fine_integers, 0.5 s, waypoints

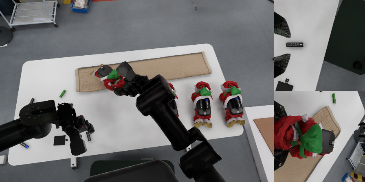R 548 64 110, 41 53 -75, 80 -60 1, 47. L 313 224 59, -6 -2 -100, -36 93 0, 39. Camera 152 -10 922, 41 -2 -91, -1 -100 1
54836,6394,10952,-23940,-11973,-9183,4707,31263,22418,5873,5691,-30215,193,3872

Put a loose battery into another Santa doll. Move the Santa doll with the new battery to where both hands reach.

58031,8443,10555,-24882,-10438,-9600,223,31263,22422,5873,5686,-30214,211,3900
